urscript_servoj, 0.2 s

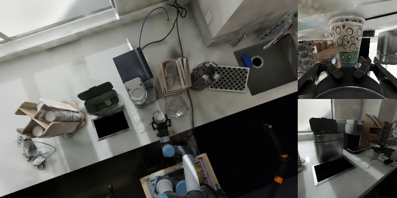R joints -206 -86 140 -54 72 3, 538 -27 109, 99 -14 0, 14 99 5, 85. Camera 534 61 1531, 11 -4 -99, -35 -93 0
servoj([-3.5910, -1.4970, 2.4400, -0.9383, 1.2607, 0.0445])
rq_move(1)

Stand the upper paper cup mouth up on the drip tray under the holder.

servoj([-3.5781, -1.4584, 2.4189, -0.9571, 1.2753, 0.0517])
rq_move(0)
